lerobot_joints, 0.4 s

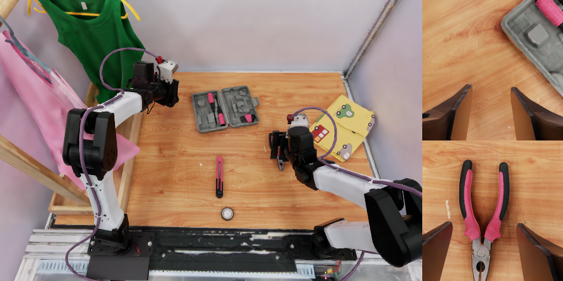R joints 20 77 26 15 15 10, 326 -224 63, 82 3 -57, 3 -100 0, 69. L joints -8 115 80 -4 18 13, 521 187 104, 70 -40 -59, -49 -87 1, 41. Camera -118 11 854, 51 3 -86, 2 -100 -2
{"right_j1.pos": 20.2, "right_j2.pos": 76.7, "right_j3.pos": 26.1, "right_j4.pos": 14.9, "right_j5.pos": 15.0, "right_j6.pos": 10.1, "right_grip.pos": 78, "left_j1.pos": -8.5, "left_j2.pos": 114.8, "left_j3.pos": 80.4, "left_j4.pos": -3.5, "left_j5.pos": 17.7, "left_j6.pos": 12.8, "left_grip.pos": 46}

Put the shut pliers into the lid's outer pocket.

{"right_j1.pos": 21.8, "right_j2.pos": 86.8, "right_j3.pos": 22.0, "right_j4.pos": 30.3, "right_j5.pos": 17.1, "right_j6.pos": 11.9, "right_grip.pos": 79, "left_j1.pos": -8.5, "left_j2.pos": 114.8, "left_j3.pos": 80.4, "left_j4.pos": -3.5, "left_j5.pos": 17.7, "left_j6.pos": 12.8, "left_grip.pos": 47}
